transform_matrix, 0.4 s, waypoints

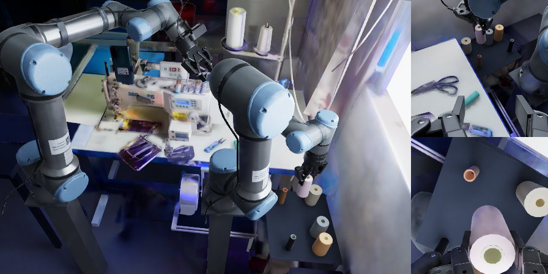R 70 -659 213, -10 1 -100, 43 -90 -5, 42. L 290 -254 538, -35 -61 -71, -87 50 0, 55. Camera -722 -267 1242, 70 1 -71, 4 -100 2
right matrix: 0.897 0.431 -0.099 0.070 0.434 -0.901 0.006 -0.659 -0.086 -0.048 -0.995 0.213; gripper: 0.042
left matrix: -0.356 -0.866 -0.351 0.290 -0.614 0.500 -0.611 -0.254 0.705 -0.002 -0.710 0.538; gripper: 0.055

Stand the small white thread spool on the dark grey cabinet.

right matrix: 0.924 0.380 -0.042 0.059 0.381 -0.925 0.008 -0.709 -0.036 -0.024 -0.999 0.142; gripper: 0.002
left matrix: -0.356 -0.866 -0.351 0.290 -0.615 0.500 -0.609 -0.254 0.703 -0.001 -0.711 0.538; gripper: 0.054
